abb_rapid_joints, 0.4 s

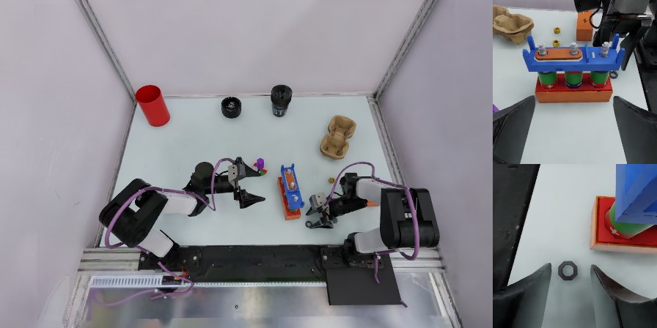R joints -1 82 26 -51 -57 -110, 128 -183 38, -15 84 -53, 98 18 0, 45. L joints -37 87 22 61 47 3, 210 0 153, 11 -99 -4, -99 -11 1, 87. Camera -183 30 969, 51 1 -86, 0 -100 -2
T_ROB_R: MoveAbsJ [-0.7,81.5,26.5,-51.4,-56.8,-109.5], vmax, fine, tool0;
T_ROB_R: g_MoveTo 45.0;
T_ROB_L: MoveAbsJ [-36.7,87.3,22.0,60.6,47.4,2.6], vmax, fine, tool0;
T_ROB_L: g_MoveTo 86.8;

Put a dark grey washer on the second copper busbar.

T_ROB_R: MoveAbsJ [-0.4,85.7,24.7,-46.5,-56.0,-111.7], vmax, fine, tool0;
T_ROB_R: g_MoveTo 45.7;
T_ROB_L: g_MoveTo 87.6;
